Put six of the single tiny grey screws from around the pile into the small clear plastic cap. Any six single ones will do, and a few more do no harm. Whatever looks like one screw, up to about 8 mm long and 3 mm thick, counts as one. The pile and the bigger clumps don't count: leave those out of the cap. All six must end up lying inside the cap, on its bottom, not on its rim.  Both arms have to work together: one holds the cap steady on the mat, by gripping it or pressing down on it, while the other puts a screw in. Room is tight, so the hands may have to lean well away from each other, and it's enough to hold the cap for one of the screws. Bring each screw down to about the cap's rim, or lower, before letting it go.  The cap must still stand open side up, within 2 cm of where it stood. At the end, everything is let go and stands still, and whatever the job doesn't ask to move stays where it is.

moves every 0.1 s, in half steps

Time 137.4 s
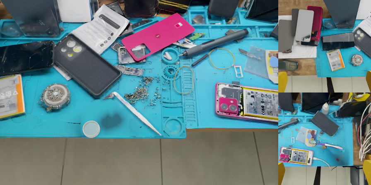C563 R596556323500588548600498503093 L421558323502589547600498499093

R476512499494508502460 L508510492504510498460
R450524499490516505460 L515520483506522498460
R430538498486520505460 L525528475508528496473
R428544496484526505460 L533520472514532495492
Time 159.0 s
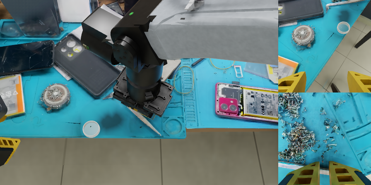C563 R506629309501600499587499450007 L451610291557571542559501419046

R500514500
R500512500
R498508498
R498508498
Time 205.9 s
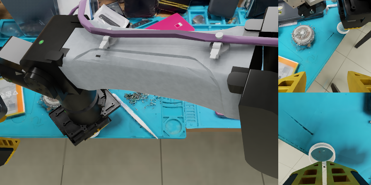C563 R482627297502600499577499564001 L451610291557571542559501419046

R492502502
R496502502
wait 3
R496502502500500502500
R494502504
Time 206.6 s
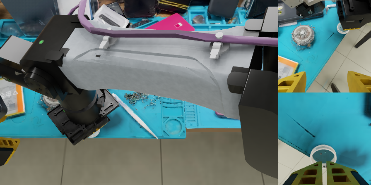C563 R481627298501600499577500564001 L451610291557571542559501419046

R494502504
R496502504
R496502504502500502514
R496502504502500502509
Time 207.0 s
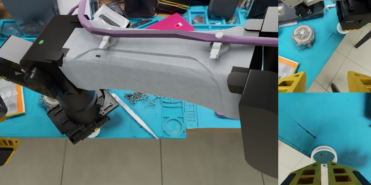C563 R481627298500600499577500564007 L451610291557571542559501419046

R498502504502500500505
hold
hold
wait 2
R500476500
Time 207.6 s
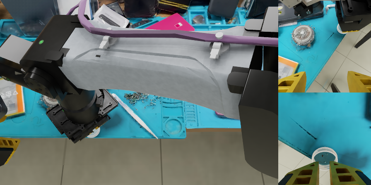C563 R480627298499600500577501564008 L451610291557571542559501419046

R502450500
R517444517500484498500
R542456532498468492500
R565474549497458488500
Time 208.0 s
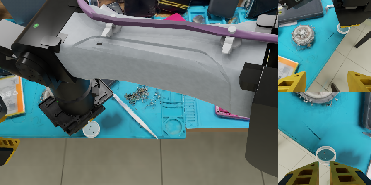C563 R478622300496600501573502569008 L451610291557571542559501419046

R572476568497456490500
R568474568498458494500
R565478563498456494500
R563482557498454496500
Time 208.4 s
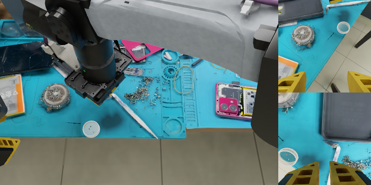C563 R488621314499600500558501581008 L451610291557571542559501419046

R561486555498454494500
R561492553498452494500
R559496549498450494500
R548498533496456494500
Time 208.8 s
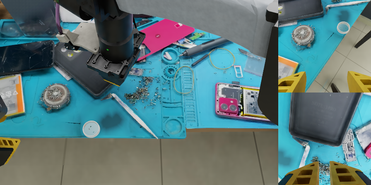C563 R495621324499600501541500591008 L451610291557571542559501419046

R537504518496452494500
R529512508496448494500
R522522501496458494500
R520530495496472494500
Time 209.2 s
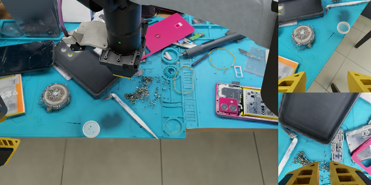C563 R497621327499600501523500597008 L451610291557571542559501419046

R516536493496484494500
R514536495498492496500
R508532498
R510528497
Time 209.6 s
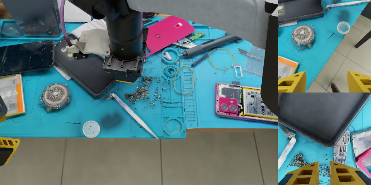C563 R498625326500600500518500598008 L451610291557571542559501419046

R508524500
R510528497
R510528497
R512524495498498494500
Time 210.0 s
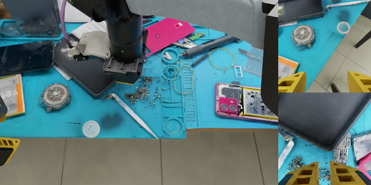C563 R498626327499600500518500598008 L451610291557571542559501419046

R510520497
R512520495496498496500
R512520497496498496500
R512520495496498496500
R512518495498498494500
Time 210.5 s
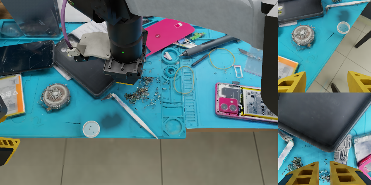C563 R498627326500600500517500599008 L451610291557571542559501419046

R510514497
R506510500
R504510500
R504508500
R504508500
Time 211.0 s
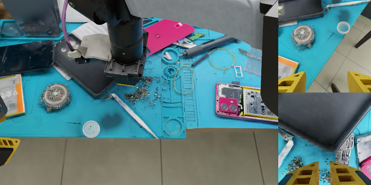C563 R498627326500600499517501599008 L451610291557571542559501419046

R504508500
R504506500
R504504500
hold
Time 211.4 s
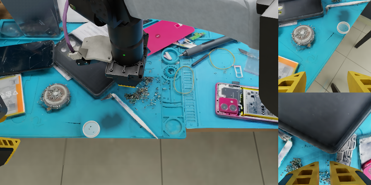C563 R499628326501600499517501599008 L451610291557571542559501419046

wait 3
R502500502
R502502504
R502504504
R502504504
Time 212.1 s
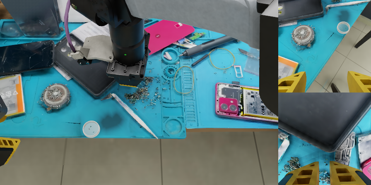C563 R500629326502600499517501599008 L451610291557571542559501419046

R500506502
R498506502
R496504502
R498504502
